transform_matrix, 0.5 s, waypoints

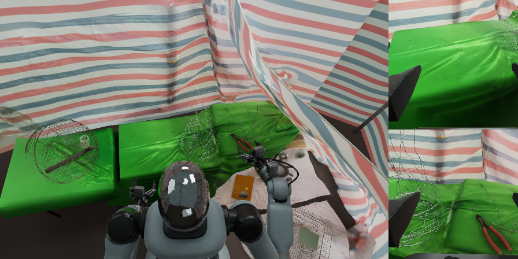R 416 -320 316, 92 29 -27, 30 -95 0, 98. L 295 221 145, 96 -12 -27, -12 -99 0, 98. Camera -160 -10 1351, 54 -3 -84, -3 -100 2
right matrix: 0.253 0.305 0.918 0.416 0.082 -0.952 0.293 -0.320 0.964 0.001 -0.266 0.316; gripper: 0.098
left matrix: 0.264 -0.122 0.957 0.295 -0.035 -0.993 -0.117 0.221 0.964 -0.002 -0.266 0.145; gripper: 0.098

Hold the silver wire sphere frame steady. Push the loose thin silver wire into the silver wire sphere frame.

right matrix: 0.291 0.281 0.915 0.416 0.055 -0.959 0.277 -0.265 0.955 -0.030 -0.294 0.261; gripper: 0.030
left matrix: 0.359 -0.177 0.916 0.347 -0.076 -0.984 -0.161 0.219 0.930 -0.012 -0.367 0.109; gripper: 0.038
